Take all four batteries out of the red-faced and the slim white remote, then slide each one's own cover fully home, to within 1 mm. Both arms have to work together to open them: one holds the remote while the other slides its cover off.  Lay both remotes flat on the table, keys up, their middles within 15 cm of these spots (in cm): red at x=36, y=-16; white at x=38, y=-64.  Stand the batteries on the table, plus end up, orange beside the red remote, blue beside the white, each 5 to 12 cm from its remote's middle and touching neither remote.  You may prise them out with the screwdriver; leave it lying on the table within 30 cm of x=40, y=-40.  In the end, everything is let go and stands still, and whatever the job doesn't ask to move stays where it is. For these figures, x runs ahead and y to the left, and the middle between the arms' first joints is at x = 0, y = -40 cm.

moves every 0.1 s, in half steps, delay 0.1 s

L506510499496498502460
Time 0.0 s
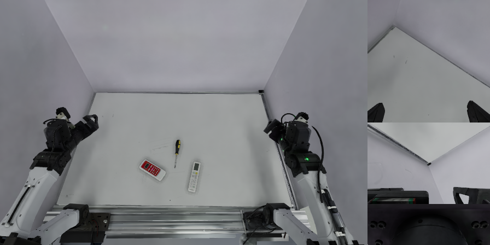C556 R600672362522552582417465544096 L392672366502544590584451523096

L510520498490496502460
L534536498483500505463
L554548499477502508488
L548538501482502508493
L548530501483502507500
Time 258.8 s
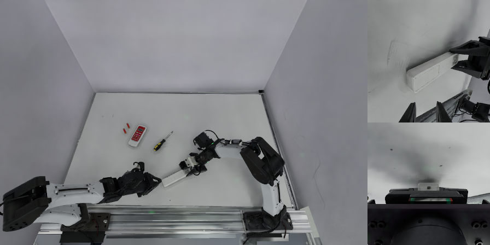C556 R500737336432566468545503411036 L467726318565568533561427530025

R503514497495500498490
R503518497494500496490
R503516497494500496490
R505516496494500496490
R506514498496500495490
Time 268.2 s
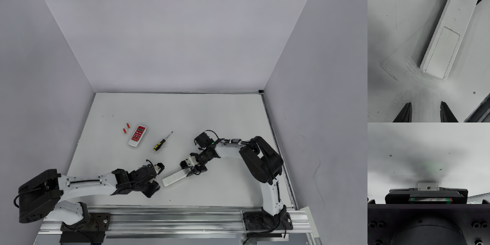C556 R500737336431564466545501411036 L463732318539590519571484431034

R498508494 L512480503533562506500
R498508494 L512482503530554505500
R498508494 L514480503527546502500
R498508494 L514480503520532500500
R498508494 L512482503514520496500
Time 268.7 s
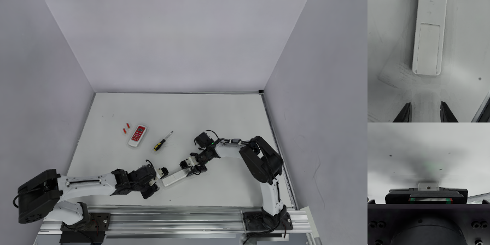C556 R500737336431564466545501411036 L463732318539590520550497413034

R498508494 L512482503511514495500
R498508494 L512482503508510494500
R498508494 L512480503508508494500
R498508494 L513480505508506492500
R498508494 L512482503506504493500
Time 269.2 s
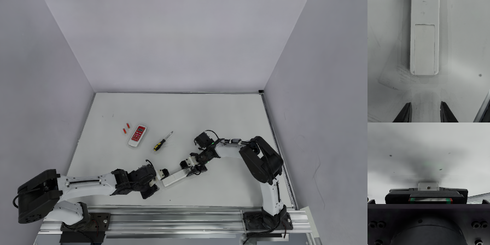C556 R500737336431564466545501411036 L463731319540589520546499411034

R498508494 L510486502504502494500
R498508494 L507494501
R498508494 L504498500
R498508494
R498508494
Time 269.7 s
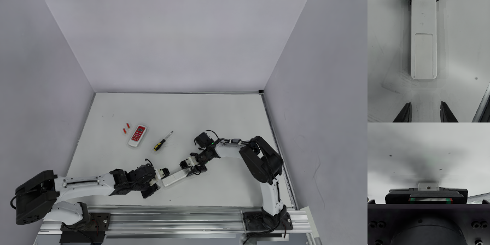C556 R500737336431564466545501411036 L465729319543588521545500411034

R498508494
R498508494
R498508494
R498508494 L500500500499496498490
R498508494 L500502500497494497490
R498508494 L501502502491484493493
R498508494 L501502502485476491500
R498508494 L501504502479464487500
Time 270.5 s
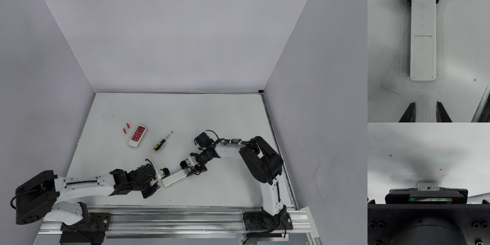C556 R500737336431564466545501411036 L465729319544587522548498412025

R498508494 L499506503475458482500
R498508494 L498506501472452479500
R498508494 L496508502469450478500
R498508494 L497504503467448479500
R498508494 L501500506468448477500
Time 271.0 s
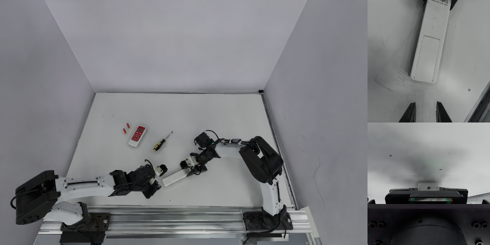C556 R500737336431564466545501411036 L466730318547586521566482427025

R498508494 L501500506468446477500
R498508494 L498502505468446477500
R498508494 L499502507467446475500
R498508494 L499500509467446475500
R498508494 L499498509467446475500
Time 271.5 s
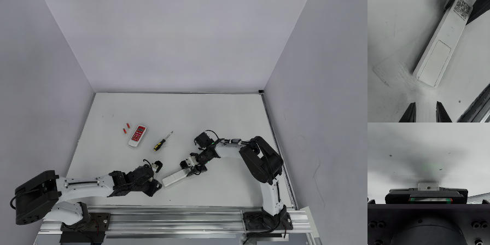C556 R500737336431564466545501411036 L466731318551583521580463452025

R498508494 L499498509468446477500
R498508494 L499498509470446476500
R498508494 L499498509470446476500
R498508494 L499498509470446476500
R498508494 L499498509470446476500
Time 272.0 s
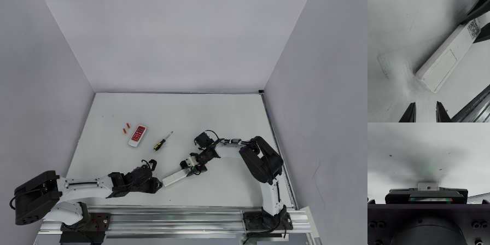C556 R500737336431564466545501411036 L466732318555580523583448483025

R498508494 L499498509469446474500
R498508494 L499498509470446476500
R498508494 L498500510470448476500
R498508494 L500498511473450477500
R498508494 L501502513480456478500
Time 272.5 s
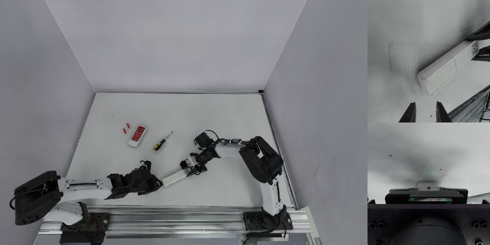C556 R500737336431564466545501411036 L467732317559577525576437516025

R498508494 L502506514484462478500
R498508494 L504510516492472482500
R498508494 L506516515497480484500
R498508494 L504516514500486489500
R498508494 L503518512502490490500
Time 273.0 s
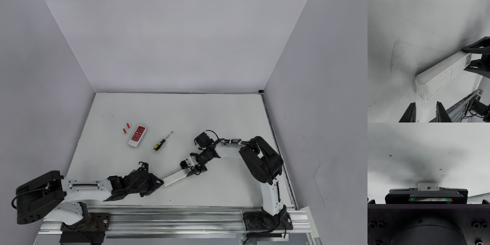C556 R500737336431564466545501411036 L469733318563572529566431529025

R498508494 L505514511505492491500
R498508494 L503514512504494494500
R498508494 L500514511505494496500
R498508494 L499510509503494497500
R498508494 L494510507502494499500
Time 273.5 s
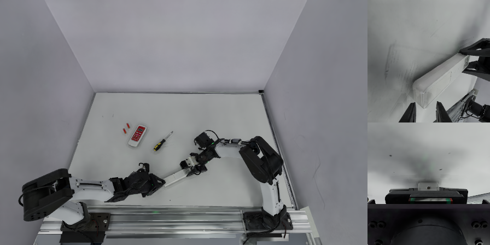C556 R500737336431564466545501411036 L471734319567568531562427528025

R498508494 L492512506500494500500
R498508494 L491512504499494503500
R498508494 L489514505499494503500
R498508494 L491514504499494503500
R498508494 L493510503
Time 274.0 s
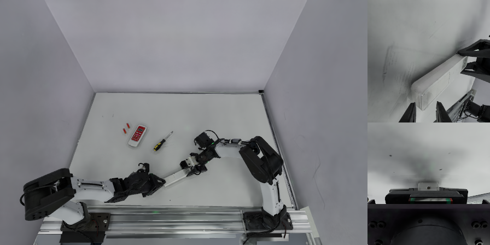C556 R500737336431564466545501411036 L470735319567568532561426529025

R498508494 L494504502
R498508494
R498508494
R498508494
R498508494
R498508494 L503500501
R498508494 L504502500
R498508494 L508504503
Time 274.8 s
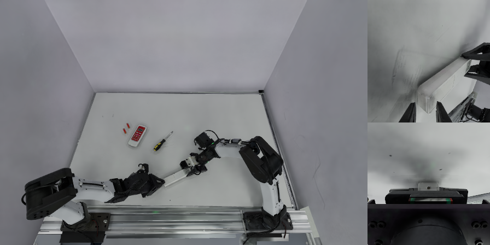C556 R500737336431564466545501411036 L470736320566568533561427530025

R498508494 L510510502
R498508494 L509514501499502503500
R498508494 L509516501499502503500
R498508494 L504516498498502505500
R498508494 L496522495495502509500
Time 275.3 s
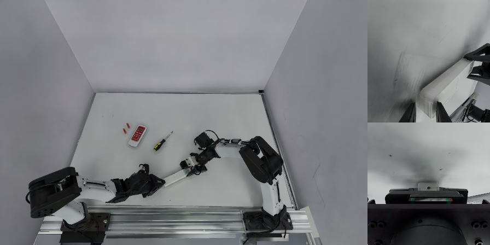C556 R500737336431564466545501411036 L470738320566568533561427530025

R498508494 L492526491494502511500
R498508494 L487530490493502514500
R498508494 L484534487492502517500
R498508494 L481538486491502519500
R498508494 L478542485491502519500
R498508494 L476544484489502520500
R498508494 L475546482490502522500
R498508494 L475546482490502522494
R498508494 L475546482490502522494
R498508494 L473548483488502523495
R498508494 L472550481488502523500
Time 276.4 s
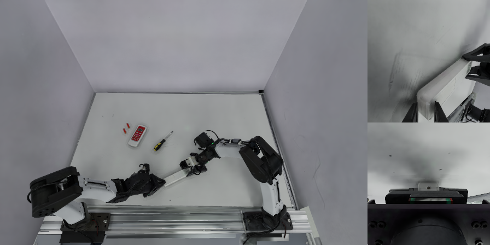C556 R500737336431564466545501411036 L471737320566567533560426530019

R498508494 L472550481488502523500
R498508494 L472550481489502524500
R498508494 L472550481489502524495
R498508494 L471550482489502524495
R498508494 L470550480489502524500
R498508494 L470552480487502525500
R498508494 L470552480487502525500
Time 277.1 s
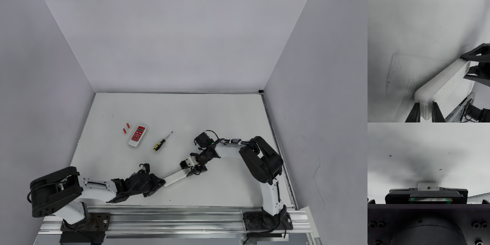C556 R500737336431564466545501411036 L471737321567567533560425530015

R498508494 L470552480487502525500
R498508494 L469552478487502525500
R498508494 L470552480487502525500
R498508494 L470552480487502525500
R498508494 L470552480487502525500
R498508494 L470552480487502525500
R498508494 L470552480487502525495
R498508494 L469552478487502525495
R498508494 L470552480487502525495
R498508494 L470552480487502525504
R498508494 L470552480487502525500
R498508494 L470552480487502525500
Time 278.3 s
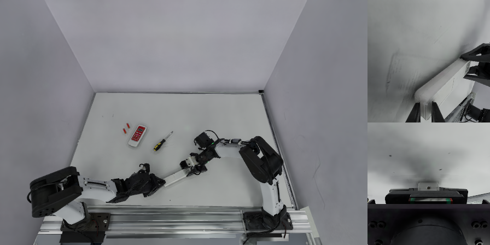C556 R500737336431564466545501411036 L471737321567567533560425530013

R498508494 L470552480487502525500
R498508494 L470552480487502525500
R498508494 L470552480487502525500
R498508494 L470554480487502525500
R498508494 L470552480487502525500
R498508494 L470552480487502525500
R498508494 L470552480487502525500
R498508494 L470552480487502525500
R498508494 L470554480487502525500
R498508494 L470554480487502525500
R498508494 L470552480487502525500
R498508494 L467552479487502525500
R498508494 L465552480489500524500
R498508494 L464552481488500523500
R498508494 L461550480488500523500
R498508494 L463552479488500523490
R498508494 L463552479488500523504
R498508494 L464554481488500523500
R498508494 L464556481487500525500
R498508494 L465554480487500525500
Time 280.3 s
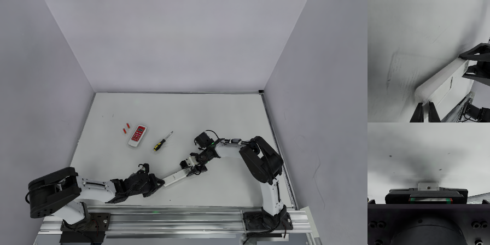C556 R500737336431564466545501411036 L471736320567566534559425529008

R498508494 L464554481487500525500
R498508494 L464554481487500525500
R498508494 L464554481487500525500
R498508494 L464554481487500525500
R498508494 L464554481487500525500
R498508494 L465554480487500525500
R498508494 L465552480489500524500
R498508494 L466552482489500524500
R498508494 L466552482489500524500
R498508494 L465552480487500525500
R498508494 L464552481487500525500
R498508494 L465552480487500525500
R498508494 L466552482488500523500
R498508494 L466552482488500523500
R498508494 L466552482488500523500
R498508494 L464554481487500525500
R498508494 L465550480488500523500
R498508494 L466546482490500522500
R498508494 L469538483490500517500
R498508494 L470530485493500514500
R498508494 L474522485494500511500
R498508494 L478512485494500511500
R498508494 L484504487495502509500
R498508494 L489496489495502509500
R498508494 L490494491494502511509
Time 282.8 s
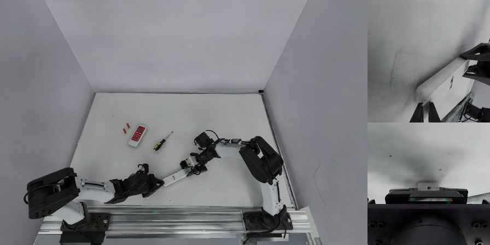C556 R500737336431564466545501411036 L470736320567566534560425529008

R498508494 L492492491493502514509
R498508494 L495488493492502517506
R498508494 L500484496490502517500
R498508494 L502478495490502517500
R498508494 L500474496490502517500
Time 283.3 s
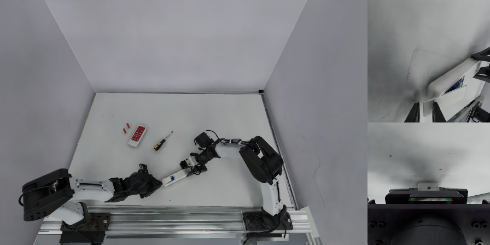C556 R500737336431564466545501411036 L467737319559575530567434534016

R498508494 L498470494489502520518
R498508494 L494468492488502523518
R498508494 L492466491487502525512
R498508494 L489466489486502528500
R498508494 L488470488493512525500
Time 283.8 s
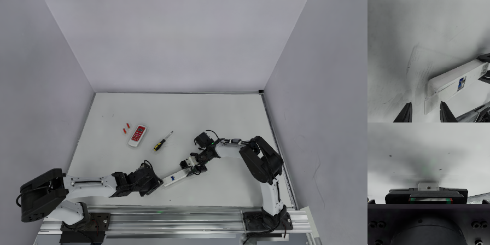C556 R500737336431564466545501411036 L466734318548585524576447538033

R498508494 L489476489501520523500
R498508494 L489484489511534521500
R498508494 L494486492519546518500
R498508494 L503480497523552514500
R498508494 L509478501527556512500
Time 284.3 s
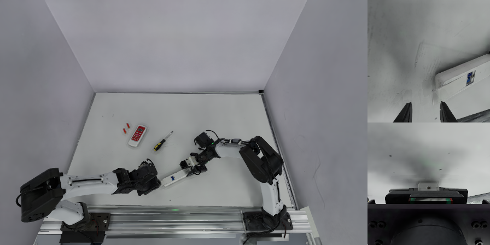C556 R500737336431564466545501411036 L463733317540590520586456525033

R498508494 L512476502528558510500
R498508494 L512476503530560509500
R498508494 L515474504532560508500
R498508494 L515474504532560508500
R498508494 L515474504532560508500
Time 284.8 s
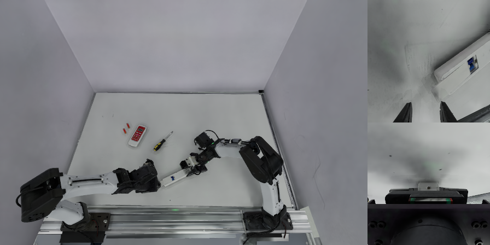C556 R500737336431564466545501411036 L463733317539590519592462492033

R498508494 L514474503532560508500
R498508494 L514474503531560506500
R498508494 L515474504531560506500
R498508494 L515474504531560506500
R498508494 L515474504531560506500
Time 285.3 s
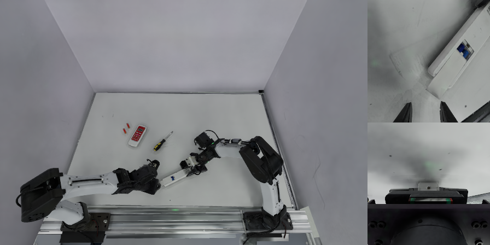C556 R500737336431564466545501411036 L463733318539590520587472459033

R498508494 L515474504533560506500
R498508494 L515474504533560506500
R498508494 L515474504532560504500
R498508494 L515474504532560504500
R498508494 L514474503532560504500
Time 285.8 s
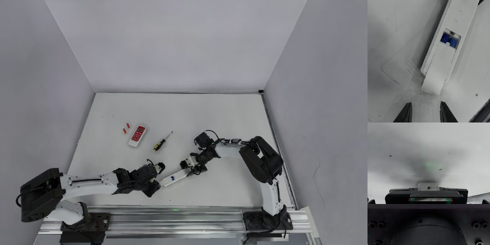C556 R500737336431564466545501411036 L463733319539590520570485430033

R498508494 L512476503530560505500
R498508494 L512478502528552503500
R498508494 L512478502524546501500
R498508494 L512478502517532499500
R498508494 L512478502512522497500
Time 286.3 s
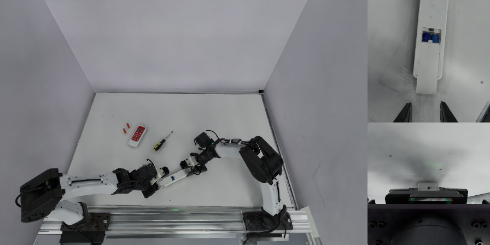C556 R500737336431564466545501411036 L464732320539590520549498413033

R498508494 L512478502508514494500
R498508494 L512478502506510493500
R498508494 L512478502506508493500
R498508494 L512478502503506492500
R498508494 L510480502503506492500
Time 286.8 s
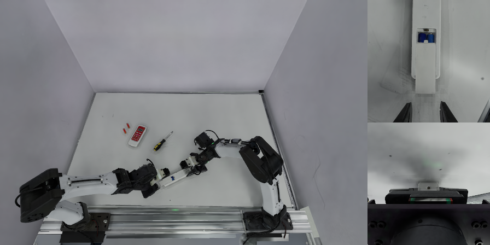C556 R500737336431564466545501411036 L464731320540589521545500411033

R498508494 L509486501502504495500
R498508494 L506492499
R498508494 L504498498
R498508494
R498508494
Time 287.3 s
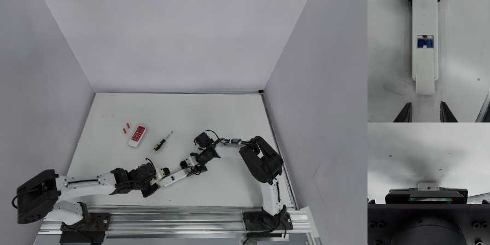C556 R500737336431564466545501411036 L465729320542588521544501410033

R498508494
R498508494
R498508494
R498508494
R498508494 L508504503
R498508494 L512510508501500497500
R498508494 L515516509
R498508494 L513522510
R498508494 L509526507
R498508494 L509526507
R498508494 L505522507
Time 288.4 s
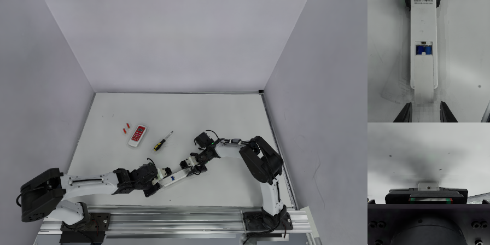C556 R500737336431564466545501411036 L468731321544587522544500410033

R498508494 L504522505
R498508494 L504520505497500503500
R498508494 L502518506
R498508494 L500516504
R498508494 L501508506
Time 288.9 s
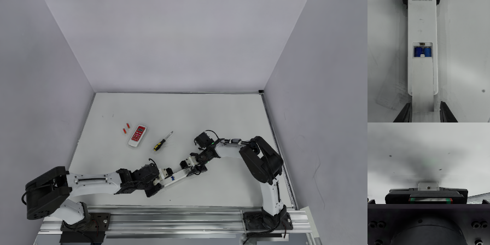C556 R500737336431564466545501411036 L468734321544588521543500410033

R498508494 L502504506
R498508494 L502504506
R498508494 L502504506
R498508494 L502502504
R498508494
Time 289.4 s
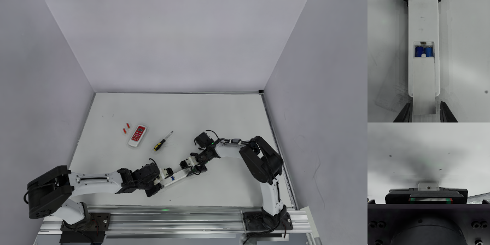C556 R500737336431564466545501411036 L468734322543588521544500410033

R498508494
R498508494 L502498499500500500484
R498508494 L502500499500500500484
R498508494 L500500500500500500489
R498508494 L499502498500500500495
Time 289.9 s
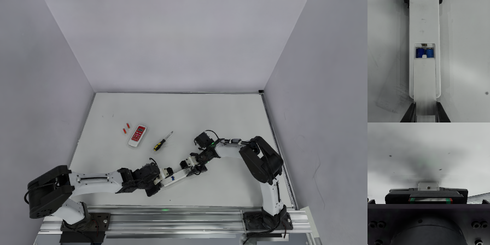C556 R500737336431564466545501411036 L469734322543588521544500410022

R498508494 L499502498500500500495
R498508494 L497502499500500500495
R498508494 L497502499500500500505
R498508494
R498508494
R498508494
R498508494 L497502499
R498508494 L497502497
R498508494 L497502499
R498508494 L497502499
R498508494 L497502499
R498508494 L497502497
R498508494 L497502499
R498508494 L497502497
R498508494 L497502499
R498508494 L497502499
R498508494 L497502499
R498508494 L497502499
R498508494 L497502499
R498508494
R498508494 L497502497
R498508494 L495500498
R498508494 L491500495
R498508494 L486498493
R498508494 L481496491
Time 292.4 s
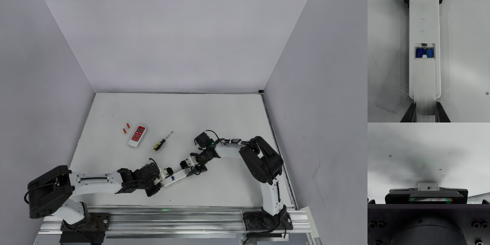C556 R500737336431564466545501411036 L468734322544587521544500410022

R498508494 L476492489
R498508494 L475482487
R498508494 L475474487
R498508494 L478466490
R498508494 L481466491
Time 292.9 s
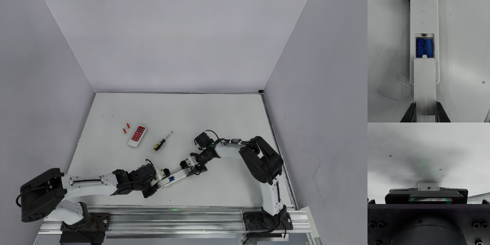C556 R500737336431564466545501411036 L465731320545587522544500410022

R498508494 L482476493
R498508494 L484482494
R498508494 L490488498
R498508494 L496488500
R498508494 L498488501
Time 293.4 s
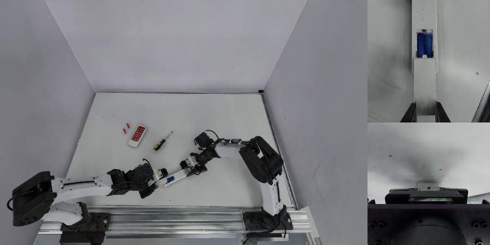C556 R500737336431564466545501411036 L463729319543588521544500410022

R498508494 L501488502
R498508494 L503486503
R498508494 L503486503
R498508494 L503486503
R498508494 L506486504
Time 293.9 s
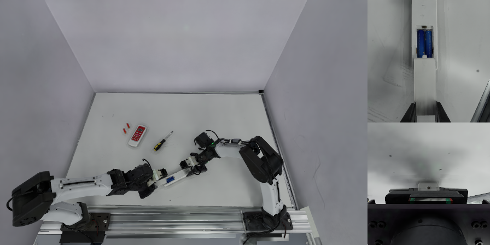C556 R500737336431564466545501411036 L462729319542588520544500410022

R498508494 L506488504
R498508494 L508490503
R498508494 L505496502
R498508494
R498508494
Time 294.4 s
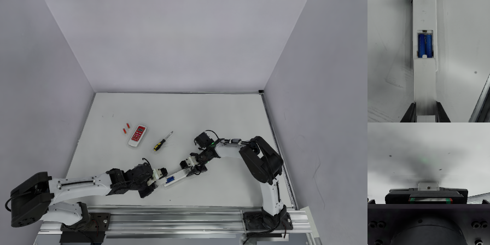C556 R500737336431564466545501411036 L463728319543588521544500410022

R498508494
R498508494 L495500509500496500500
R498508494 L488500514500492500500
R498508494 L474500531502484499500
R498508494 L460500543501478497500
R498508494 L444500557501470497500
R498508494 L433506563502466499500
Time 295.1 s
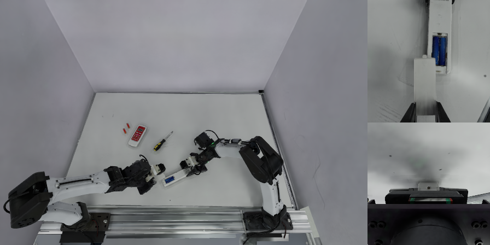C556 R500737336431564466545501411036 L459726326543586526552500415022

R498508494 L442516542498474501500
R498508494 L445522539498474501500
R498508494 L447522540500474500500
R498508494 L454528539501476497500
R498508494 L464530533503480497500
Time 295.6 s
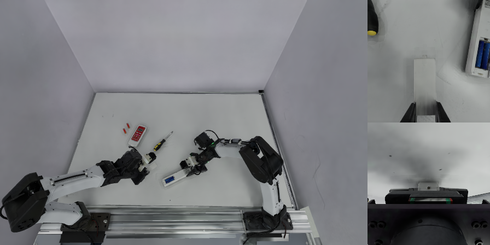C556 R500737336431564466545501411036 L449726336538586534566500425022

R498508494 L478540516502488499500
R498508494 L486548502498494501500
R498508494 L487554495497496503500
R498508494 L485556491495496504500
R498508494 L487552490495496504500
